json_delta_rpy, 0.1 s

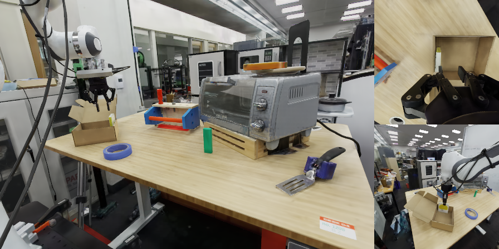R 541 370 140, 0 0 -100, -72 69 0, 38. Camera -18 -437 299, 81 51 -28, 51 -85 -7

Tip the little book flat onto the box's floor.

{"arm": {"position": {"x": 2.0, "y": -0.7, "z": -1.8}}}
